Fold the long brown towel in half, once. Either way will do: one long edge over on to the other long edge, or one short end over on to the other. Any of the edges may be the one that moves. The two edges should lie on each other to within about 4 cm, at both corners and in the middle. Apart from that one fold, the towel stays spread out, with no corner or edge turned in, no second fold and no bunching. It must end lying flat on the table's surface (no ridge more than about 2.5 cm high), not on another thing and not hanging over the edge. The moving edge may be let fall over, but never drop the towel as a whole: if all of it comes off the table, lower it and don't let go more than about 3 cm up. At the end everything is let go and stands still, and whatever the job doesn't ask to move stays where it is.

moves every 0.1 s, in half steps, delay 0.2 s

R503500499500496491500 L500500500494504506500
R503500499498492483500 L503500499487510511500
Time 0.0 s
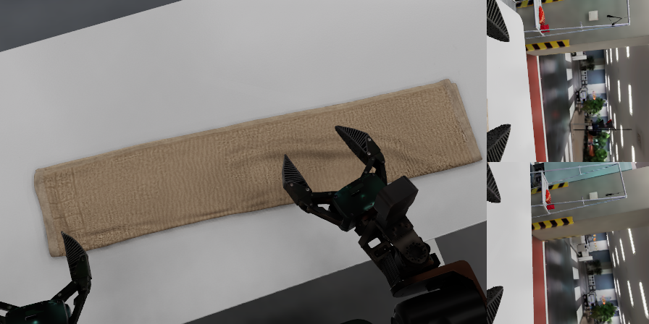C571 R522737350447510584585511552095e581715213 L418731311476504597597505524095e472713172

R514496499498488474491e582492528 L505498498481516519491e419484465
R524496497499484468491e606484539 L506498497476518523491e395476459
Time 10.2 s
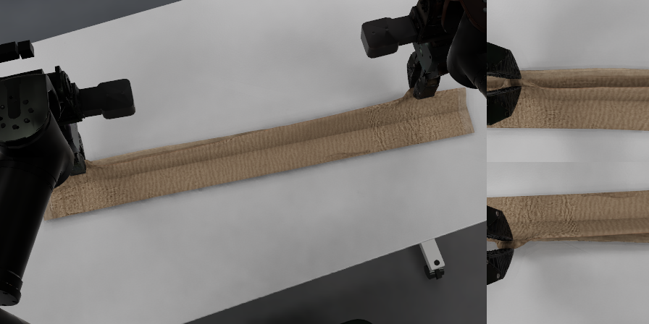C571 R576763377502600492480509598009e595677301 L429763345501600496521496402009e432676264

R502512505 L495506509
R501506503 L494500506
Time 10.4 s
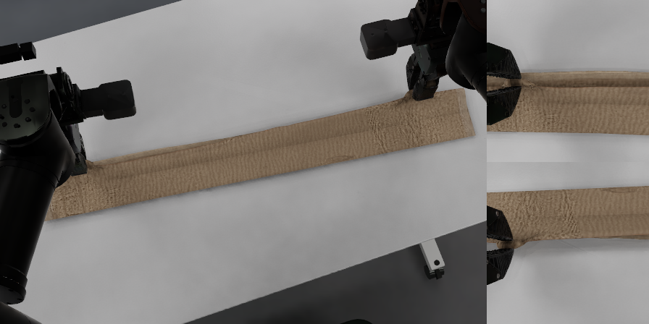C571 R576764377502600492480509598009e594677301 L429765345502600496521496402009e433677265

L495496504
L495496504
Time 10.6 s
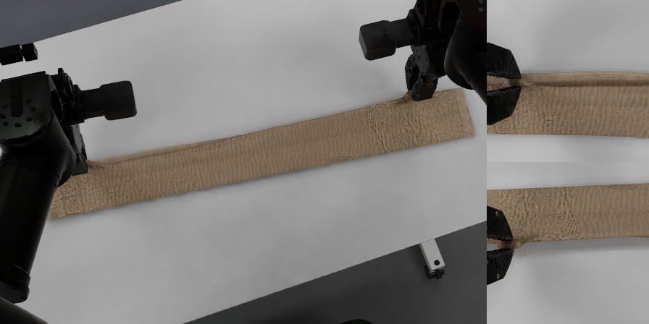C571 R576765377502600491480509598009e593677302 L428766346501600496521496402009e434676265

L495496504
L495496504
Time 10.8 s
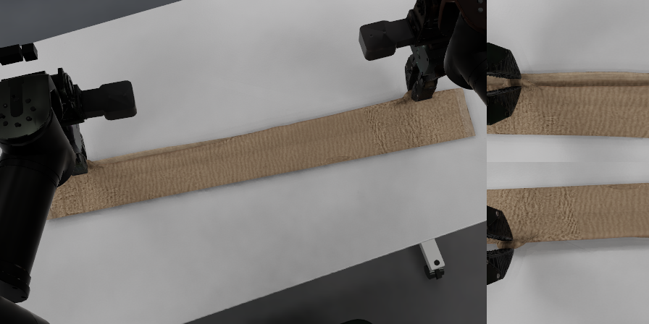C571 R576765377502600491480509598009e592677302 L428765346501600497521496402009e434676265

L495496504
L496498503
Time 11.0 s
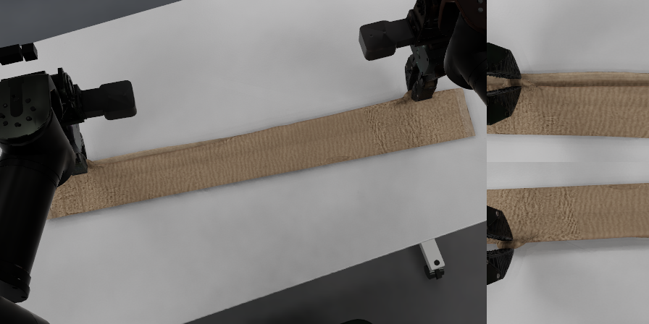C571 R576765377502600491480509598009e592677302 L428765346501600497521497402009e434676266

hold
hold
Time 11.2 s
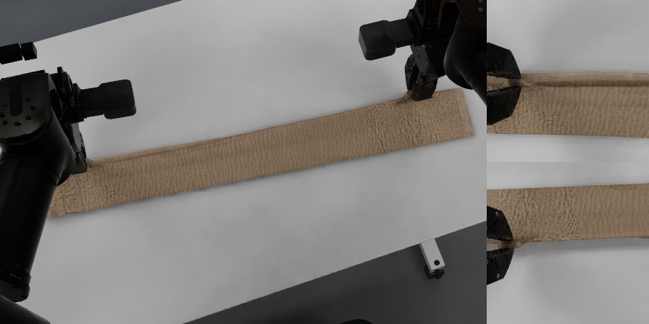C571 R576765377502600491480509598009e592677302 L428765346501600497521497402009e434676266

R502500501500500500519 L498500499502500501518
R502500501500500500519 L498500499502500501518
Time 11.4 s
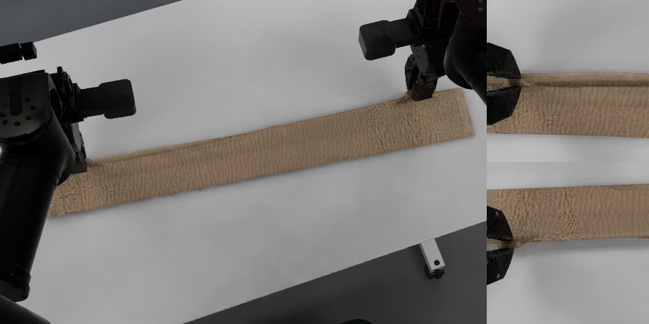C571 R576765377502600492480509598009e592677302 L428765346501600497521497402009e434676266

R502500501500500500516 L499502497500500500515
R497500501500500500507 L507502499498500499506
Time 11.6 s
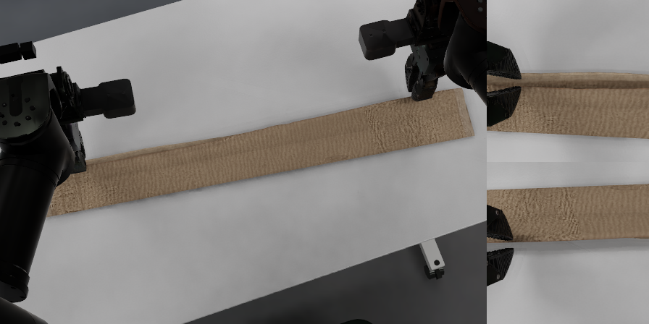C571 R577765377502600492480509598021e592677302 L427765346500600498521498402020e434676265

L506500501
L504498502
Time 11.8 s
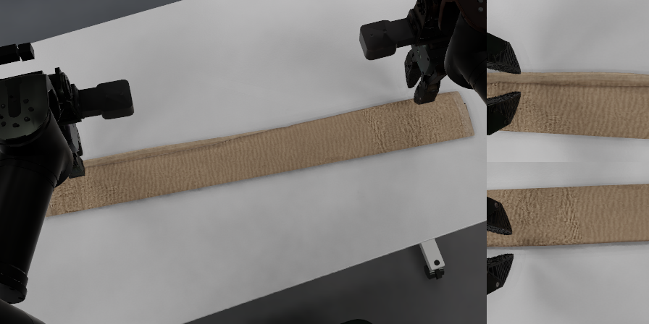C571 R577765377502600492480509598026e592677302 L427765346500600498522497402025e434676265

hold
hold
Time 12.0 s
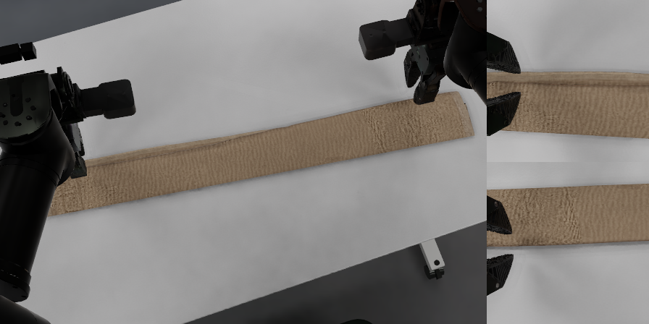C571 R576765377502600492480509598027e592677302 L428765346501600497521497402025e434676266

R500474496500500500516 L500474496500500500517
R502450492500500500516 L500450491500500500517
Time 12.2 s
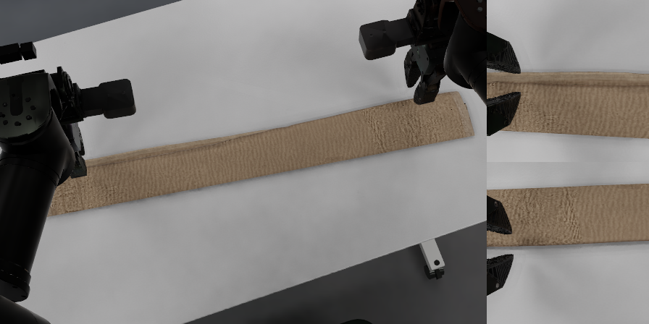C571 R576765378502600492480509598027e593677302 L428765346501600497521497402025e433676265

R501422485501498503513 L504422484503500499513
R501406473501498503505 L508404477503502499505
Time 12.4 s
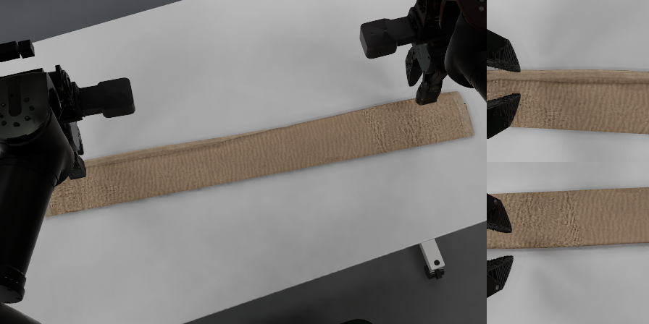C571 R577760377503600491481509598038e596676301 L428760345501600496522496402038e430676263

R502412471 L508410477
R499426472 L509422480
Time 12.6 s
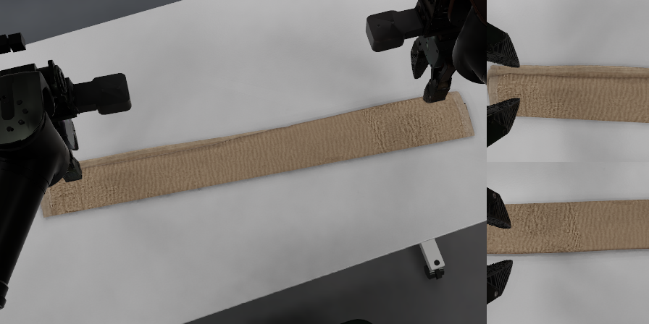C571 R578751374502600491481510598042e602674299 L428751342501600496522496403042e424674260

R498462483 L507458488
R497488496e511484501 L502484501
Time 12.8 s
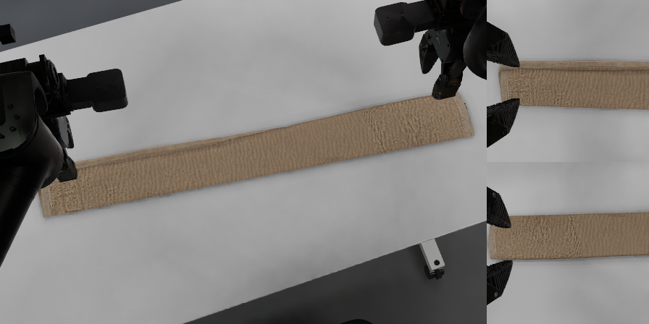C571 R578743371502600491480509598042e607673297 L429743339501600497521496402042e419673258

Re505488503
R504498500
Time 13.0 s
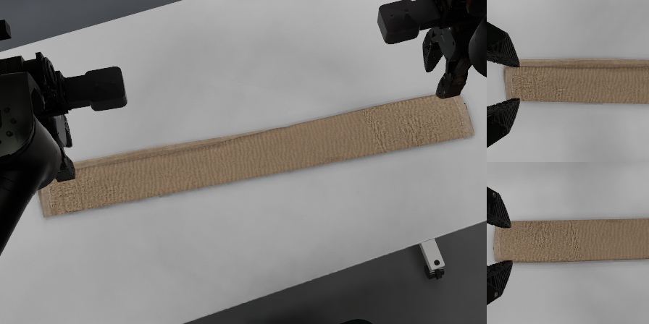C571 R577742370501600491480509598042e609671297 L430741339501600498521497402042e418672257

hold
hold
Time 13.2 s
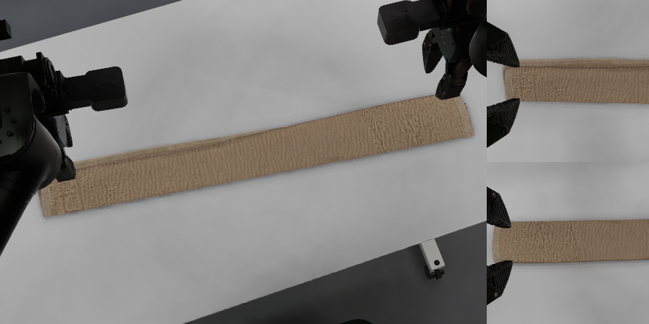C571 R578741370502600491480509598042e609671297 L430741339501600498521497402042e418672257

hold
hold
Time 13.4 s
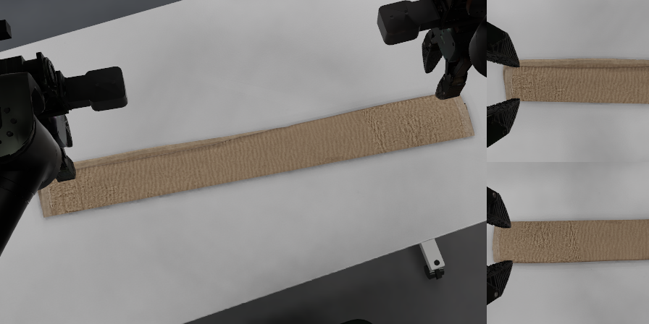C571 R578741370502600491480509598042e609671297 L430741339501600498521497402042e418672257

hold
hold
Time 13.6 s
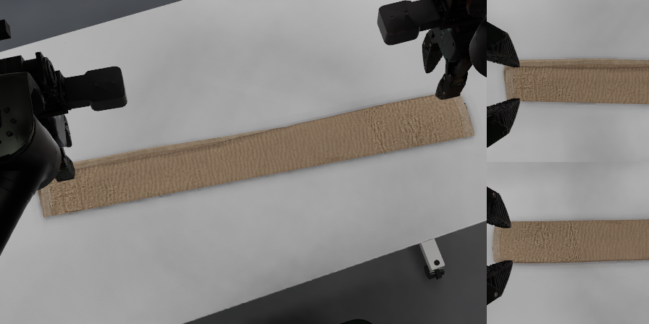C571 R578741370502600491480509598042e609671297 L429741339501600498521497402042e418672257

hold
hold
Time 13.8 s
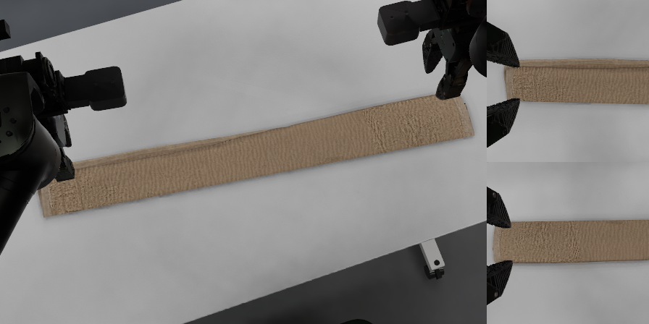C571 R578741370502600491480509598042e610671297 L429741339501600498521497402042e418672257

hold
hold
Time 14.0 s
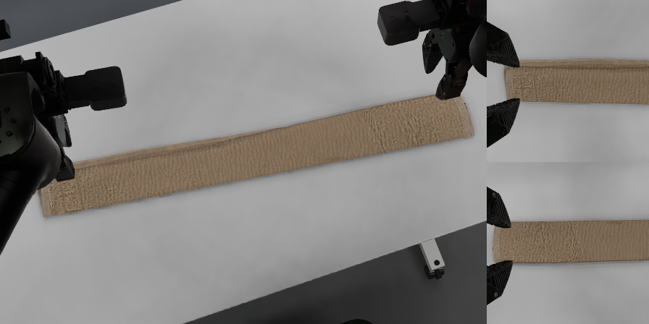C571 R578741370502600491480509598042e610671297 L429741339501600498521497402042e418672257

hold
hold
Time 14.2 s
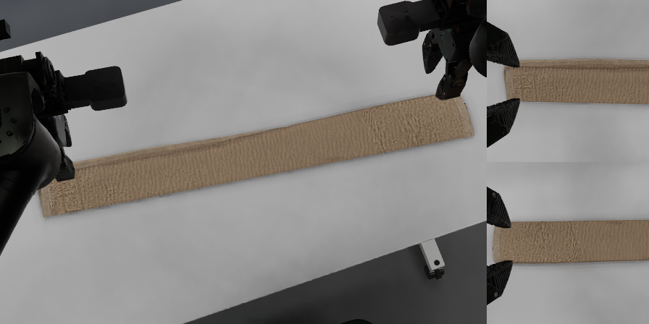C571 R578741370502600491480509598042e610671297 L429741339501600498521497402042e418672257

hold
hold
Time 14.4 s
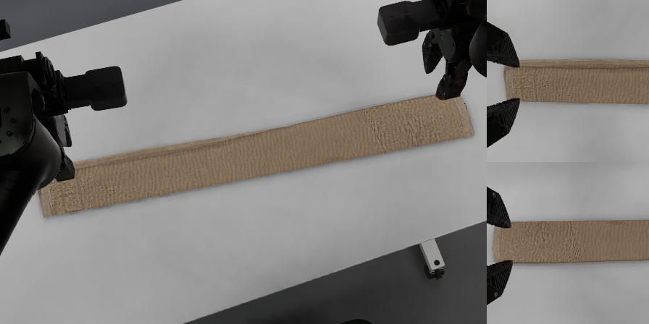C571 R578741370502600491480509598042e610671297 L429741339501600498521497402042e418672257

done
